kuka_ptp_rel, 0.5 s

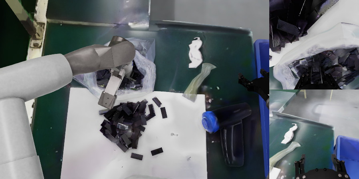R joints -8 21 22 -116 -3 53 43, 466 -341 107, 78 21 -59, 25 -97 -2, 70. L joints -95 19 121 -77 32 -44 -40, 469 80 26, 11 -4 -99, 36 93 0, 23. Camera 104 36 1051, 30 1 -96, 4 -100 0

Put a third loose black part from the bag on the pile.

L: PTP_REL {A1 0.80, A2 -0.30, A3 0.15, A4 0.59, A5 0.78, A6 0.31, A7 0.56}
L: GRIP(23.0)
